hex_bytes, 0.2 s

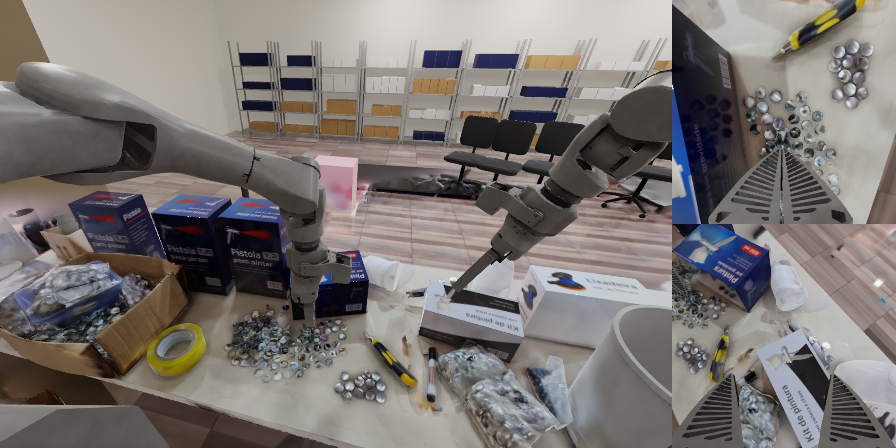R 315 412 476, -22 94 26, 76 0 65, 119. L -59 562 463, -1 100 0, 0 0 -100, 0. Base. Camera 635, 0 51 86, 100 -1 0

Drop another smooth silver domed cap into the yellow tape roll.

80080080080080080001A91D7EB80680480C87CFFF800800800
